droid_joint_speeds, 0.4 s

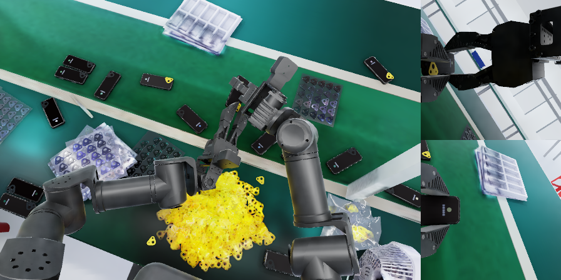R joints -51 -3 31 -66 -87 41 -46, 662 71 119, 58 41 -70, 1 -86 -50, 46. L joints -34 32 -68 -98 19 20 55, 590 59 112, 100 -2 3, 0 -84 -55, 20. Camera 152 -13 950, 35 13 -93, 35 -94 0

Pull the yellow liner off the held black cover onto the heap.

[-0.05, -0.08, 0.15, -0.01, -0.16, -0.11, -0.01, 1.00, 0.09, 0.25, 0.05, -0.53, 0.26, 0.22, -0.04, 0.87]
